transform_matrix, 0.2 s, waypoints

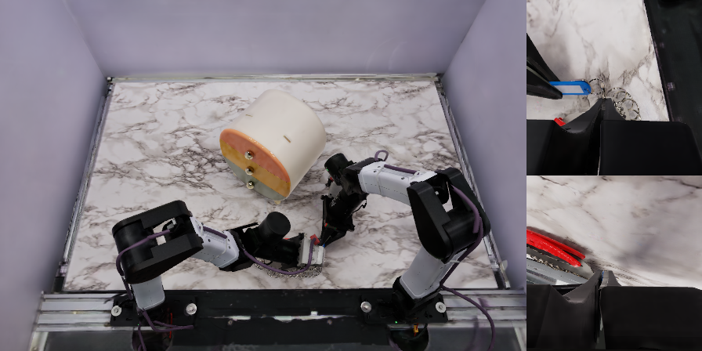R 169 -121 25, -23 37 -90, -17 -93 -34, 3. L 110 -93 35, -9 -90 -43, -98 15 -11, 3. Camera -164 38 965, 49 0 -87, -1 -100 0
right matrix: 0.959 -0.165 -0.231 0.169 -0.071 -0.927 0.369 -0.121 -0.275 -0.338 -0.900 0.025; gripper: 0.003
left matrix: -0.165 -0.982 -0.091 0.110 -0.413 0.152 -0.898 -0.093 0.896 -0.110 -0.431 0.035; gripper: 0.003

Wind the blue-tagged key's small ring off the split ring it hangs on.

right matrix: 0.959 -0.163 -0.233 0.166 -0.069 -0.928 0.367 -0.121 -0.276 -0.336 -0.900 0.026; gripper: 0.000
left matrix: -0.168 -0.982 -0.091 0.110 -0.417 0.155 -0.896 -0.093 0.893 -0.112 -0.435 0.034; gripper: 0.000
